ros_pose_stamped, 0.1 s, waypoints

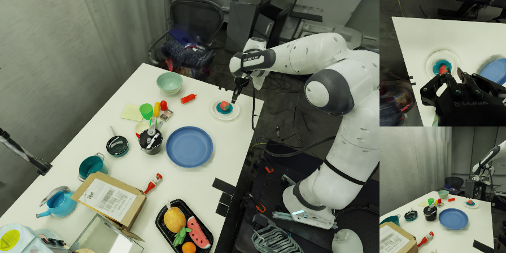R 454 -347 124, 5 18 -98, -2 98 18, 28. Camera 349 433 955, 25 -51 -83, -90 -44 0
pose: {position: {x: 0.4542, y: -0.3474, z: 0.1239}, orientation: {x: -0.008, y: 0.995, z: 0.091, w: 0.026}}
gripper: {position: 0.0279}

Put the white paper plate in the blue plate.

pose: {position: {x: 0.4735, y: -0.4118, z: 0.1095}, orientation: {x: 0.056, y: 0.991, z: 0.123, w: 0.016}}
gripper: {position: 0.0277}
